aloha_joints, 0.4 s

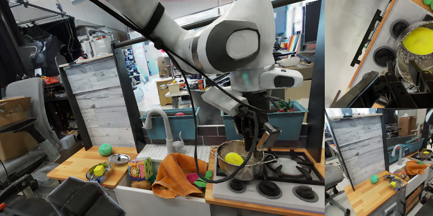R joints -21 60 -19 -77 22 134 11, 593 -423 139, 0 -1 -100, 84 54 0, 30. Camera 184 -382 411, 86 41 -30, 37 -91 -19
[-0.368, 1.039, -0.333, -1.345, 0.382, 2.337, 0.199, 0.33]

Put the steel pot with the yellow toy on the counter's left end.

[-0.376, 1.049, -0.328, -1.328, 0.384, 2.329, 0.202, 0.34]
